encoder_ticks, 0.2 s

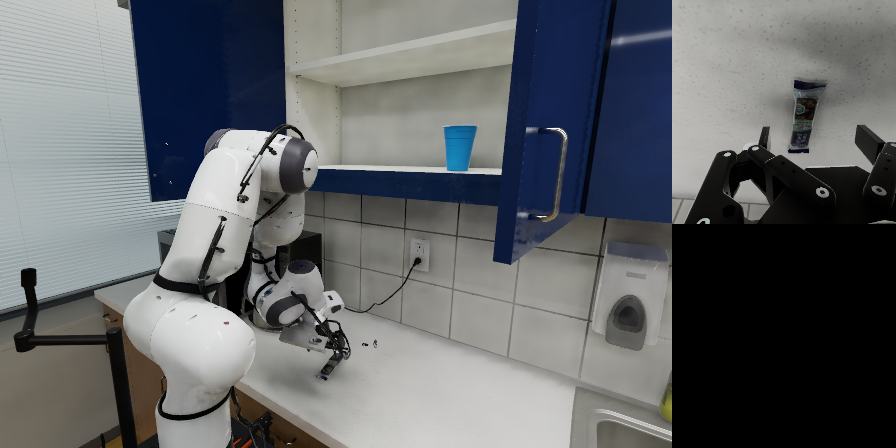R joints 0 23 21 -149 36 197 -35, 484 116 94, 36 9 -93, -24 97 0, 87. Camera -249 -474 696, 79 58 -21, 60 -80 0
2053,2313,2282,347,2463,4284,1651,87

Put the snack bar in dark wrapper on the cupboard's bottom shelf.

2077,2362,2287,368,2494,4352,1689,87
